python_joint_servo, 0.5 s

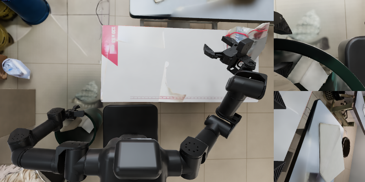R joints -25 -49 -15 -106 -17 72 51, 584 -442 1001, 73 32 -60, 40 -92 0, 108. L joints 2 80 -65 -94 -4 13 -20, 110 466 502, 0 -1 -100, -100 2 0, 64. Camera 296 21 1754, 0 -6 -100, 1 -100 6
right.servo_j([-0.432, -0.850, -0.255, -1.851, -0.298, 1.264, 0.893])
right.gripper.move(0.108)
left.servo_j([0.034, 1.389, -1.136, -1.634, -0.065, 0.223, -0.349])
left.gripper.move(0.064)

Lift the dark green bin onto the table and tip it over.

left.servo_j([0.022, 1.319, -1.137, -1.537, -0.094, 0.193, -0.358])
